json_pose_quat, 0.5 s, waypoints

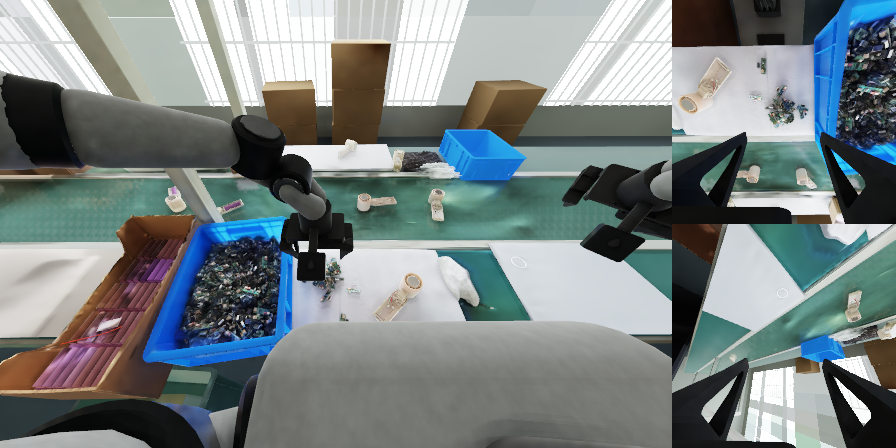R 337 -429 298, 42 -41 -81, 70 71 0, 89. L 319 96 197, 0 0 -100, 1 100 0, 89. Base. Camera 64 61 553, 69 0 -72, 0 -100 0
{"right": {"position": [0.337, -0.429, 0.298], "rotation": [0.283, 0.364, 0.880, -0.115], "gripper": 0.089}, "left": {"position": [0.319, 0.096, 0.197], "rotation": [0.002, 0.006, 1.000, -0.001], "gripper": 0.089}, "base": [0.000, 0.000, 0.000]}

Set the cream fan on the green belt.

{"base": [0.025, -0.005, 0.000]}
